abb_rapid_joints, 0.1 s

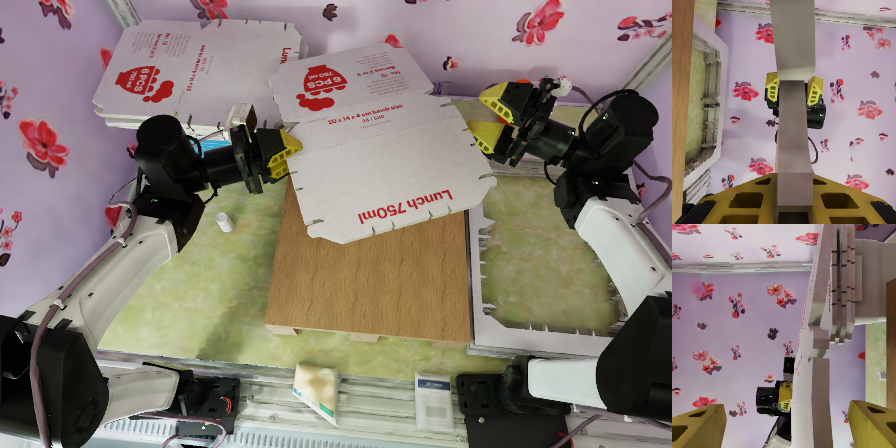R joints -10 85 57 29 -69 91, 400 -211 324, 50 86 1, 1 0 -100, 60. L joints -12 83 55 27 61 -93, 347 73 311, 27 -96 -1, 10 1 100, 8. Camera -6 10 803, 41 1 -91, -1 -100 -2
T_ROB_R: MoveAbsJ [-9.5,85.0,57.2,29.5,-69.1,91.2], vmax, fine, tool0;
T_ROB_R: g_MoveTo 59.7;
T_ROB_L: MoveAbsJ [-12.5,83.3,54.6,27.4,61.5,-93.4], vmax, fine, tool0;
T_ROB_L: g_MoveTo 8.4;

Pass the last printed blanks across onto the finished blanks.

T_ROB_R: MoveAbsJ [-11.8,85.5,56.0,28.2,-68.2,91.2], vmax, fine, tool0;
T_ROB_L: MoveAbsJ [-8.3,79.2,53.5,33.0,58.8,-96.9], vmax, fine, tool0;
T_ROB_L: g_MoveTo 0.0;
